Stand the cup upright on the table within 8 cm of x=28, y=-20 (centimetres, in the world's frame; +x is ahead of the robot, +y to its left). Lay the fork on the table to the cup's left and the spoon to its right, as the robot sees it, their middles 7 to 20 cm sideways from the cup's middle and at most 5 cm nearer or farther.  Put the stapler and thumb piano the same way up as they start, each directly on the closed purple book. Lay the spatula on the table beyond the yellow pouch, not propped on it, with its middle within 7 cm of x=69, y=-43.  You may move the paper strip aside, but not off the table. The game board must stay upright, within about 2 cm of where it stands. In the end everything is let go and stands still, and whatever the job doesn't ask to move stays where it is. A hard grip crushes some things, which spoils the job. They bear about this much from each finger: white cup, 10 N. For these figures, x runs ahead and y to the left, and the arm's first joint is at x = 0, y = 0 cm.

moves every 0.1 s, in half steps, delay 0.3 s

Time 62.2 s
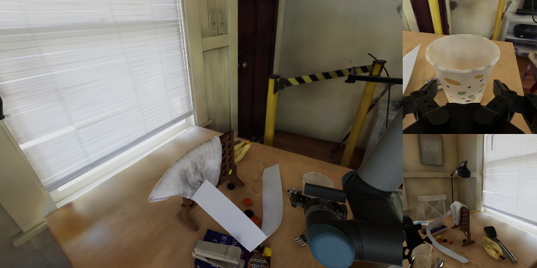C529 R583634368539542582591499458084

R477388450
R486416466
R492444478
R496470488
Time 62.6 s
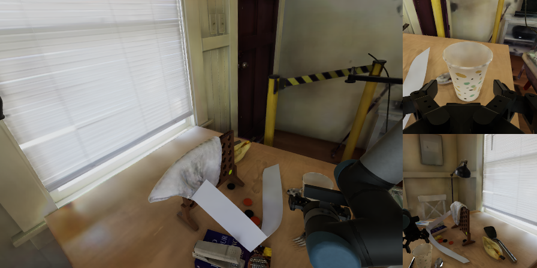C529 R578624359539542582591499458084

R498486493
R499494496
hold
hold
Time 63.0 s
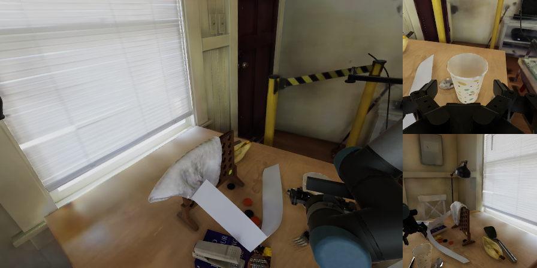C529 R576616356539542582591499458084

hold
hold
hold
hold
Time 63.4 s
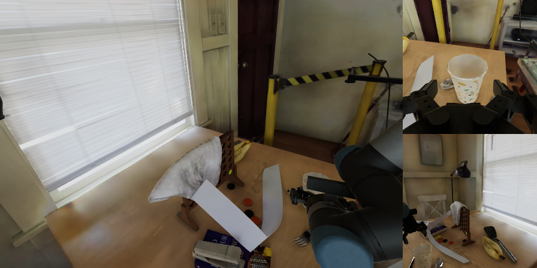C529 R576615356539542582591499458084

hold
hold
hold
hold
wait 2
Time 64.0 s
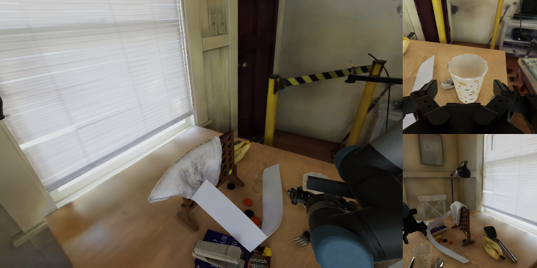C529 R576615356538542582591500458084

hold
hold
hold
hold
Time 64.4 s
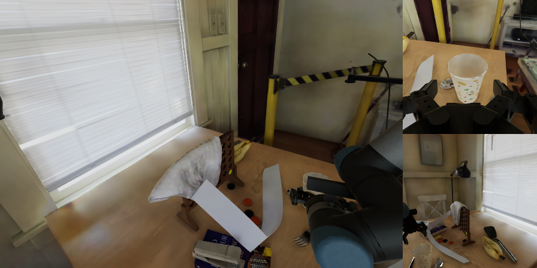C529 R576616356538542582591499458084

done
